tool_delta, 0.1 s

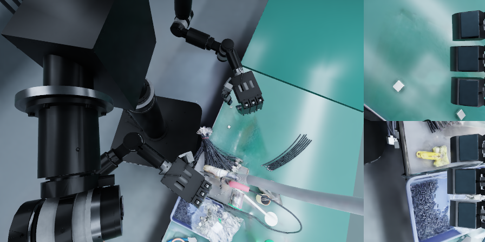R 45 756 7, -10 99 8, -27 -10 96, 31, tips -112 -67 129, -102 -103 126, -78 -121 128, -55 -140 121. L 275 816 359, 2 99 12, 84 5 -55, 31, tips -112 68 129, -100 102 127, -78 123 128, -54 140 120. Base. Camera 920, 0 95 32, 100 0 0

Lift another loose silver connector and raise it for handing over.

R523456515499498526499t500499500m500500500 L500500500500500500499t500501500i500500500m500500500r500500500 B500500500
